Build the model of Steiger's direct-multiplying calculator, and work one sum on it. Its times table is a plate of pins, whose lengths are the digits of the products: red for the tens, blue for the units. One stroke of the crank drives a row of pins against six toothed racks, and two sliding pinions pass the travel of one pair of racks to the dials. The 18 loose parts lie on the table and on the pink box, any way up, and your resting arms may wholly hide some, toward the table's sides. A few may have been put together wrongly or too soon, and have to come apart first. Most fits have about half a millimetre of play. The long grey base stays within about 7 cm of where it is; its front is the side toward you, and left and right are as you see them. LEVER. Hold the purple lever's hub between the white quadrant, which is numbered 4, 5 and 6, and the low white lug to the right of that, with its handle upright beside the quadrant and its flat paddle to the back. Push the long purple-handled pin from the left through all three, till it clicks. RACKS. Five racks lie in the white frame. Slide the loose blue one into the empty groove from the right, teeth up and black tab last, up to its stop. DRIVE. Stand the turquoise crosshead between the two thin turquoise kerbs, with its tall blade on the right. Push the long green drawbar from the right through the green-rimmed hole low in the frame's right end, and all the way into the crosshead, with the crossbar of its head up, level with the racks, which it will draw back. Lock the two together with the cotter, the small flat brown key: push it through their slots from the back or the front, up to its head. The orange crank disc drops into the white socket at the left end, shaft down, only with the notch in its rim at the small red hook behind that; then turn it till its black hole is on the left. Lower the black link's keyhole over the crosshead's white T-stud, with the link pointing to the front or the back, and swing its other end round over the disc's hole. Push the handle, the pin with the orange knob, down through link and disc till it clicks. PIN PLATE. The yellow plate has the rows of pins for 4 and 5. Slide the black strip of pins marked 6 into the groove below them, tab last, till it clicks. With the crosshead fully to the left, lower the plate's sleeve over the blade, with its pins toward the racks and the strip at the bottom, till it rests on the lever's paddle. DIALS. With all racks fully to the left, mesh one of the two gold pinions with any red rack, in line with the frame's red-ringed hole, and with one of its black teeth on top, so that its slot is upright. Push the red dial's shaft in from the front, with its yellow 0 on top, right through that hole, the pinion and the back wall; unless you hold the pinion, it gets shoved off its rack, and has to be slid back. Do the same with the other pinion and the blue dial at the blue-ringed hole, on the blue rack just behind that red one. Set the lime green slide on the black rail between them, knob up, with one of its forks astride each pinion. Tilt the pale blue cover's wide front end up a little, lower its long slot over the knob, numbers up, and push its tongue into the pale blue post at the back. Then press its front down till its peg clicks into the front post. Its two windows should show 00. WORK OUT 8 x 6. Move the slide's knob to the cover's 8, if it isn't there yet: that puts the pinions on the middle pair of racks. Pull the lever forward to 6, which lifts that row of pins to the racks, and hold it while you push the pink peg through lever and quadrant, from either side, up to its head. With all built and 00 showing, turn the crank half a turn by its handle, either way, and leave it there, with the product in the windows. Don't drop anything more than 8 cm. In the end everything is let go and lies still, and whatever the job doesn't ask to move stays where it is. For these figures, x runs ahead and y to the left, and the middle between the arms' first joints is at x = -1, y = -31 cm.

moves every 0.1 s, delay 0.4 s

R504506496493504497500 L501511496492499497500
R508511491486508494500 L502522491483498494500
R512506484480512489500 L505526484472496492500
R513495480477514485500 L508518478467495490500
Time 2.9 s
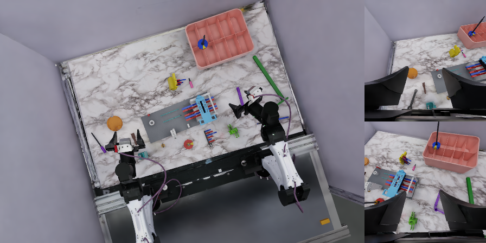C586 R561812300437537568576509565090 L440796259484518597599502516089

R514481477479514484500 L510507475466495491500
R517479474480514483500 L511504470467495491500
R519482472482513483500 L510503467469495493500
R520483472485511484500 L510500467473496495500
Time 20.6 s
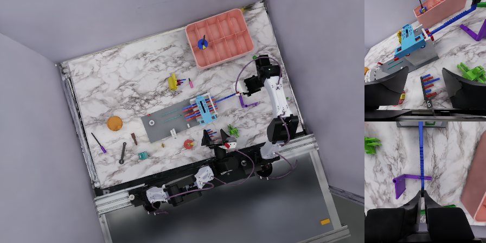C586 R577843313454587481460499592008 L539847264486510598593536510089

R500499497
R500499497
R500499497
R500499497
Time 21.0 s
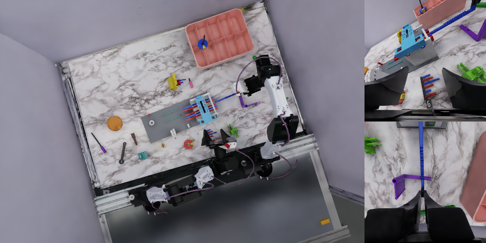C586 R576843313453586481460498591008 L540847264486510598593536510089

R501499497
R501500498
R501500498
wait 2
R500499498500499500494
R500499497500498501494
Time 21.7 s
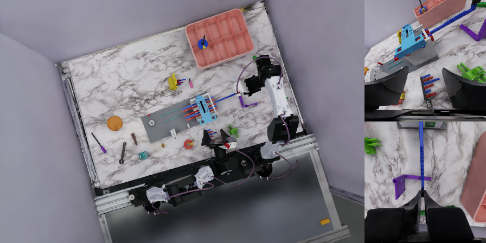C586 R577843312452585480460499592008 L540847264486510598593536510089

R500499497
R500499497
R500499497
R500499497
R499499497
R499499497
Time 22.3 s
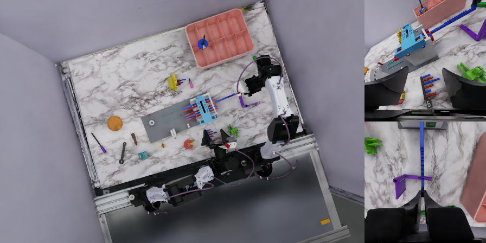C586 R577843312452585480459498591008 L540847264486510598593536510089

R500499497
R500499497
R500500497
R500500497
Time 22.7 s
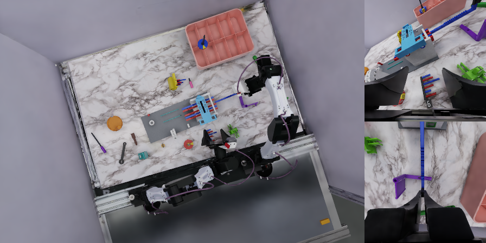C586 R577843312452585480459498591008 L540847264486510598593536510089

R500500498
R500500498
R500500498
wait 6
R500498499500497501493
R500498497500494502493
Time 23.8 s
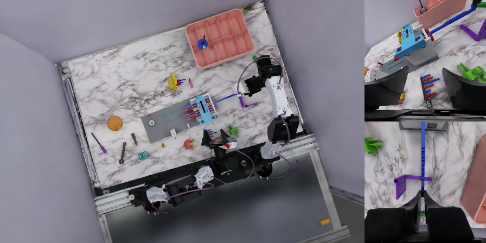C586 R577843312451585479458499591008 L540847264486510598593536510089

R500498498500495502493
R500498500500498501493
R496498500
R492499500
R489499498
R486499497
R484499496500499500493
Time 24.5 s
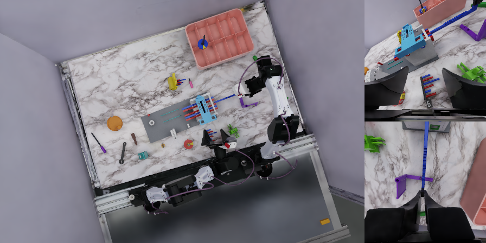C586 R577843311451584478455498590008 L540847264486510598593536510089

R485498497
R488499500
R490499501
R490499501
R490500501
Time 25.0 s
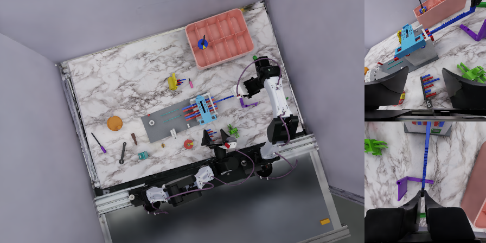C586 R575842309452584476455499589009 L540847264486510598593536510089

R490499501
R490500501
R490500502
R490501502
R491501502
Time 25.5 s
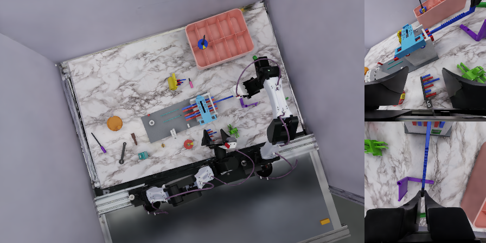C586 R575842309452585477455499589009 L540847264486510598593536510089

R491502502
R491501502500499503493
R491501502500499503493
R491501502500499503492
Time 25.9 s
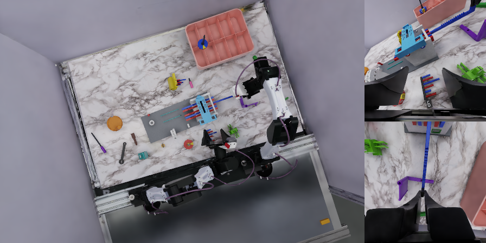C586 R575842309453585477455499589009 L540847264486510598593536510089

R491501502500500503492
R491501502500500503493
R491501502500500503493
R496502502500499503492
R500502503500499503492
R505503504500499503492
R510503505499499503492
R510502507500500503493
R509501508499501503493
R509501508
R510501508
R510501507
R510501507
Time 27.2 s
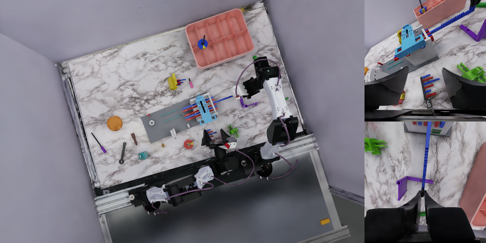C586 R575842310453585477454498589009 L540847264486510598593536510089

R509501507
R509501507
R508501506
R507501506
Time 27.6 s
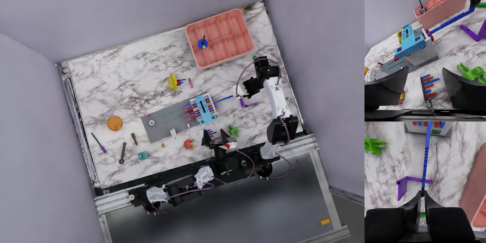C586 R575842310452585477454498589009 L540847264486510598593536510089

R505500506
R503500505
R502501505
R502502504
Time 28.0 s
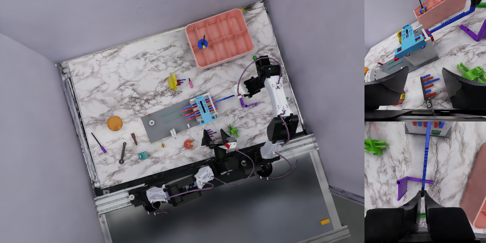C586 R576842310450583475454500589009 L540847264486510598593536510089

R501502504
R501501504
R501502504
R502502504
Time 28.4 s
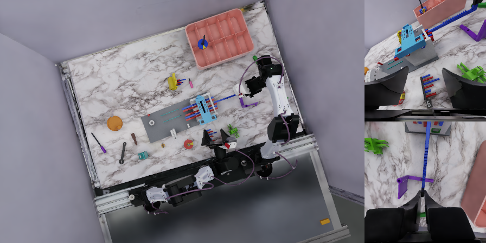C586 R577842310450583475455499589009 L540847264486510598593536510089

R502501504
R502501504
R501501503
R501501503
R500501502
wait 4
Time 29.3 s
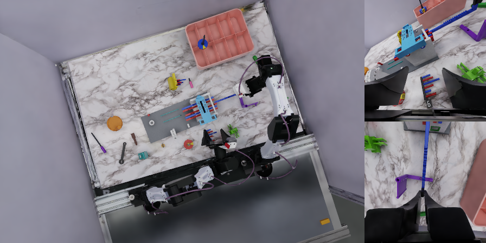C586 R577842311451584476455498589009 L540847264486510598593536510089

hold
R501501502502500500493
R501502505504499501493
R502503504504499501493
R502503501503499501493
R501502498
R501501497
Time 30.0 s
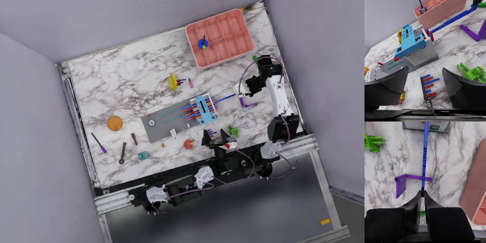C586 R577842312451584477455498589008 L540847264486510598593536510089

R500500497
R500499497
R500499496
R500499496
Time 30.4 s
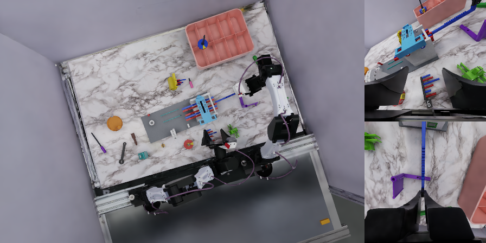C586 R577843313451585479455495589008 L540847264486510598593536510089

R500498496
R500496496
R499495496
R499496495
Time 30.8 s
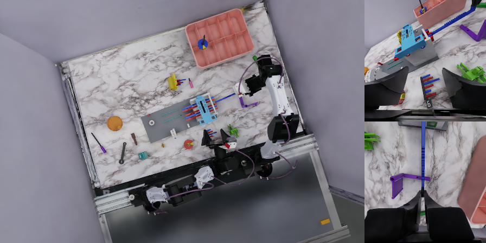C586 R577844313451585480455495589008 L540847264486510598593536510089

R499497495
R500498495
R500499495
R500500495
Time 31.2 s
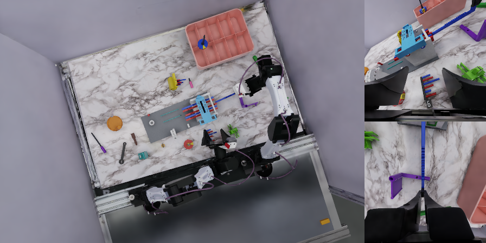C586 R577844314451585481454493589008 L540847264486510598593536510089

R500500495
R500500496
R500500496
R500500496
R500500496
R499500497
R499500497
R499500498
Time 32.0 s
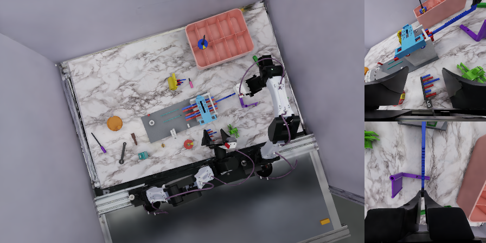C586 R578843314450585481454493589008 L540847264486510598593536510089

hold
hold
hold
hold
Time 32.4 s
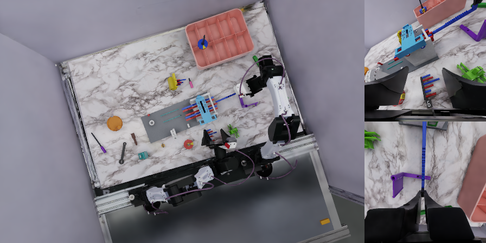C586 R578843313450585481455494589008 L540847264486510598593536510089

hold
R499500498497501499493
R500499497494502499493
R500499499493502499493
R499499503493502499493
R496503504495502500493
R493505504497502500493
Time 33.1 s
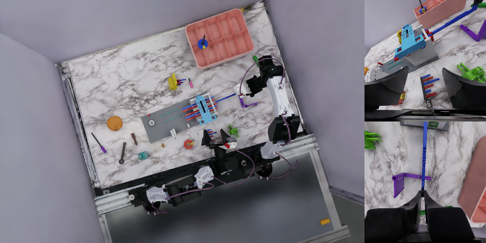C586 R578843312451584479455495589008 L540847264486510598593536510089

R492505504
R490505503
R489505503
R489505503
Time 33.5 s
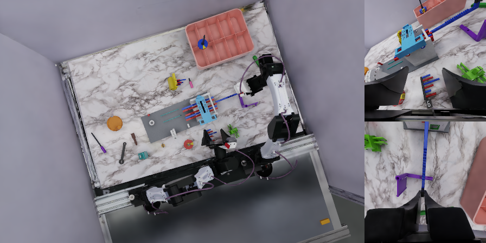C586 R578842312451583476456500590008 L540847264486510598593536510089

R492504504
R493505505
R494505505
R494506506
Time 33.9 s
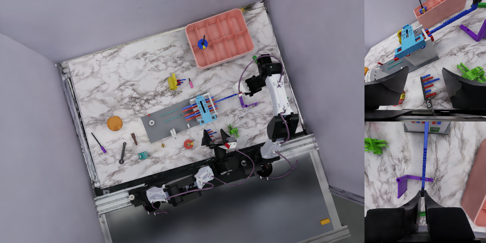C586 R576842311451583475456501590008 L540847264486510598593536510089

R495506505
R495506505
R496506504
R496505504501500500493
R496504504
R497502505
R497502506
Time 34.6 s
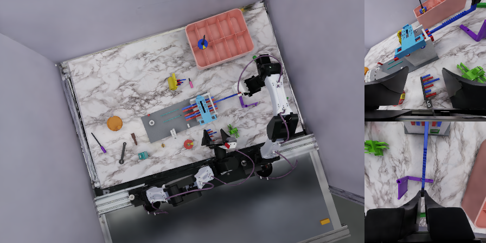C586 R576842311451583474456502590008 L540847264486510598593536510089

R497502506
R497502507
R497503508
R497503507
R497503506
R498503506
R498503506
R498503506
R498503506
R498503506
R498503506
R498503506
R499503506
R500503506
R500502506
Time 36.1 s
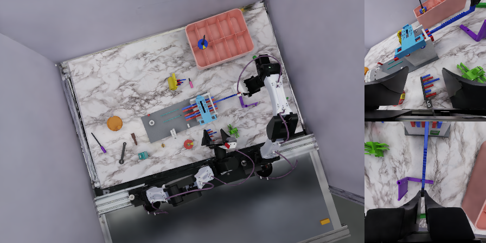C586 R575842310450583474456502590008 L540847264486510598593536510089

R500502506
R501500505
R501500505
R501500505
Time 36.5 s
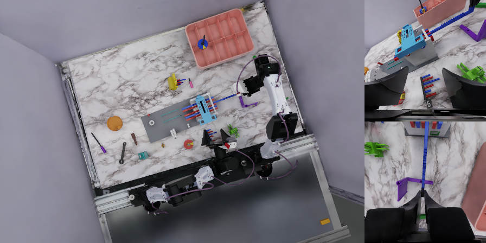C586 R574843310450583473456502590008 L540847264486510598593536510089

R501500505
R501500504
R501500504
R501500503
R501500502
hold
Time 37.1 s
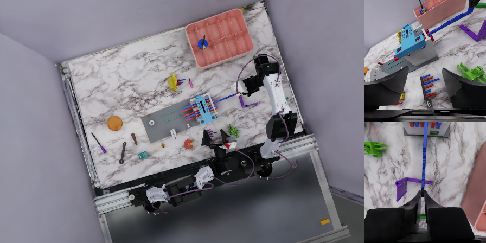C586 R574843311450583474455502590008 L540847264486510598593536510089

hold
hold
hold
R498500499
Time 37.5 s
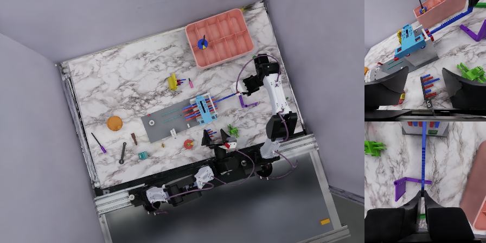C586 R574843312450583475456501590008 L540847264486510598593536510089

R496500498
R494500497
R493500495
R493500494
R494499493
R495499492
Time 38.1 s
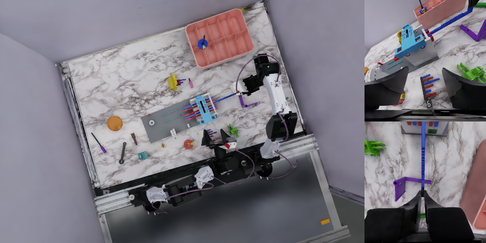C586 R574843312451583475456501590008 L540847264486510598593536510089

R495499491
R495499491
R495499491
R495499491
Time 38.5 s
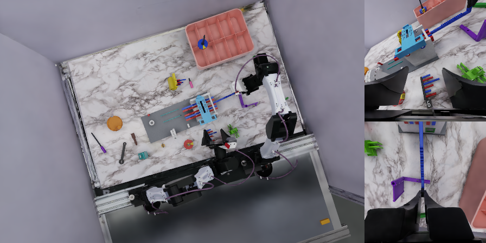C586 R574843313451584477457500590008 L540847264486510598593536510089

R495499491
R495498491
R495498492
R496498492
R497498493497499502493
R497499493497499502493
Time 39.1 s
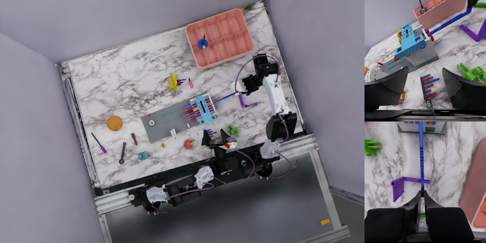C586 R574843313451584478457499590008 L540847264486510598593536510089

R497498493497499501494
R497499493497499501494
R497499493
R497498493
R497499493
R497499493
R497499494
R497499494
R497498494
R497498494
R497498494
R497498494
R497498494
R502499496
R506500497497499501494
R510500501497499501494
R515501504
R515500503
R515499502498501501493
R515499503
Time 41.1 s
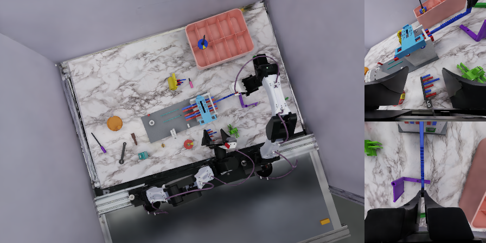C586 R574843313452585477456499590008 L540847264486510598593536510089

R515499503
R514499504
R514499504
R514500504
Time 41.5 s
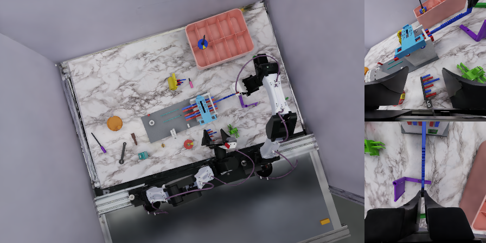C586 R574843312451584475455501589008 L540847264486510598593536510089

R514500504
R513500504
R511501505
R507501505
R505503505
